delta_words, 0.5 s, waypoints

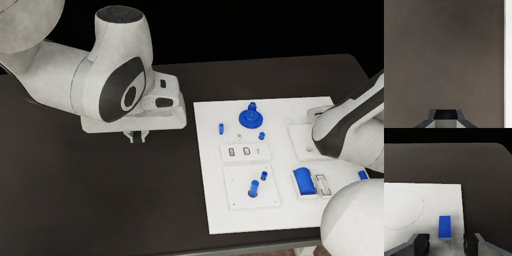R 389 676 661, -8 79 61, 99 0 13, 33. L -100 579 498, 0 100 0, 100 0 8, 0. Camera 708, 2 74 67, 100 -2 0

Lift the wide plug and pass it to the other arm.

R left 2 down 5 away 2 tipaway 0 open 1 L right 0
